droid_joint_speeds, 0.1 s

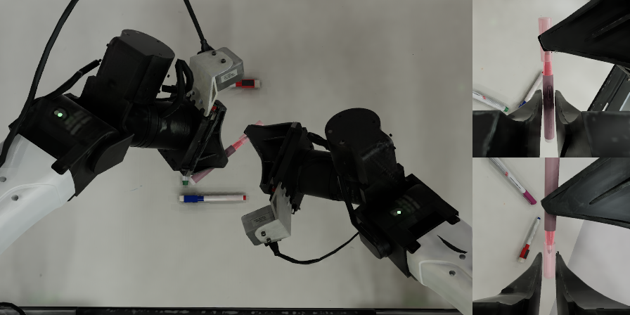R joints 32 83 42 3 -36 -97, 300 -35 142, 24 84 -48, 39 37 84, 12. L joints -34 98 74 -33 33 -2, 278 14 147, 9 -71 -70, -68 -56 48, 10. Camera 163 -14 736, 18 0 -98, 1 -100 0

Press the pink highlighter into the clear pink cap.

[0.16, -0.04, -0.03, 0.07, 0.21, 0.13, 1.00, 0.00, 0.02, 0.01, 0.01, 0.01, 0.00, 1.00]
